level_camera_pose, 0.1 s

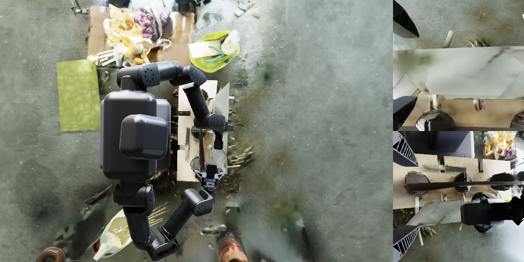R 108 1757 -173, 3 90 44, 100 0 -8, 94. L 195 1943 34, 17 98 -4, -98 18 8, 94. Camera 1996, 2 100 1, 100 -2 0
R527939207503590544600500492094 L549986259517598496402518508094

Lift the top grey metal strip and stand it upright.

L548986256517598495402517507094
